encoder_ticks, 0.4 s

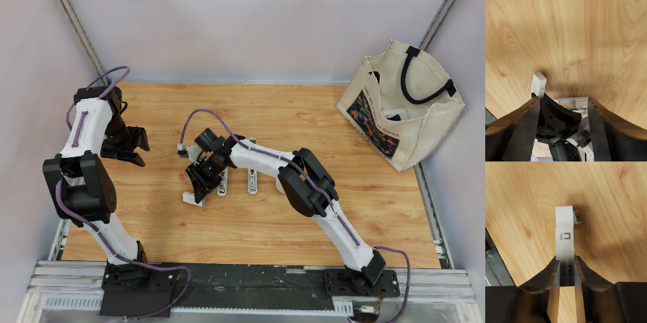R joints 52 139 111 -37 -36 9, 240 164 34, -26 62 -74, 69 -42 -59, 15. L joints 9 101 89 -77 0 -75, 316 323 154, -1 -1 -100, 100 -9 -1, 49. Camera -174 10 970, 50 2 -86, 2 -100 -1
2634,3630,3309,1629,1641,2146,15,2154,3198,3060,1167,2050,1192,49

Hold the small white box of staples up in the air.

2680,3457,3078,1878,1780,2044,12,2154,3198,3060,1167,2050,1192,48
